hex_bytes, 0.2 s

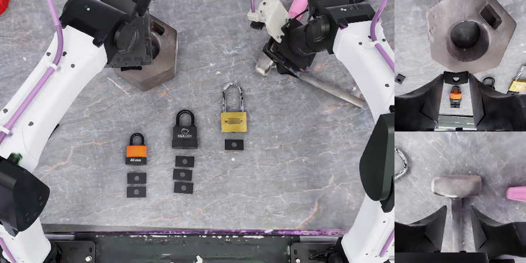R 194 814 286, -41 90 13, 44 7 89, 42. L -133 729 260, -6 95 31, 100 4 7, 42. Camera 851, 0 99 15, 100 0 0

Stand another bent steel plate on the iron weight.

7F47FF82F80080080086D7CA8228727DB7FE860A39
